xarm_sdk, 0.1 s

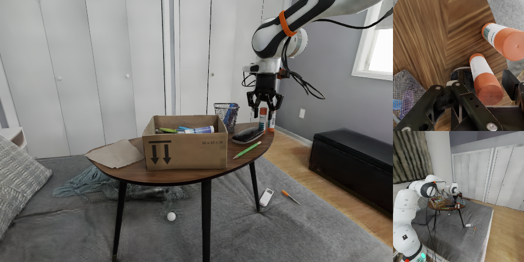R 654 -69 70, 0 1 -100, -93 -36 0, 53. Camera 44 593 300, 82 -48 -32, -51 -86 -1
arm.set_servo_cartesian([654.5, -68.7, 69.7, 180.0, 0.4, -68.8])
arm.set_gripper_position(509)

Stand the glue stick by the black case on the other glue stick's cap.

arm.set_servo_cartesian([653.8, -69.6, 70.6, 179.9, 0.3, -68.8])
arm.set_gripper_position(463)
